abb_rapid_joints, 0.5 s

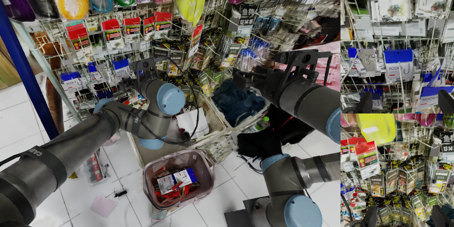R joints -9 -47 -119 -81 30 64, 396 -211 875, 90 5 -43, 5 -100 0, 75. L joints -119 -100 -112 -12 131 -30, 566 123 700, 81 31 -50, 34 -94 -3, 85. Camera 53 112 1229, 52 -17 -84, -17 -98 9
T_ROB_R: MoveAbsJ [-8.8,-46.5,-119.4,-81.0,29.8,64.0], vmax, fine, tool0;
T_ROB_R: g_MoveTo 74.8;
T_ROB_L: MoveAbsJ [-118.7,-99.8,-111.8,-12.2,131.4,-30.4], vmax, fine, tool0;
T_ROB_L: g_MoveTo 85.0;

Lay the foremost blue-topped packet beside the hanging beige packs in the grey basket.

T_ROB_R: g_MoveTo 74.7;
T_ROB_L: MoveAbsJ [-116.5,-105.6,-110.0,-2.6,133.2,-25.4], vmax, fine, tool0;
T_ROB_L: g_MoveTo 84.9;
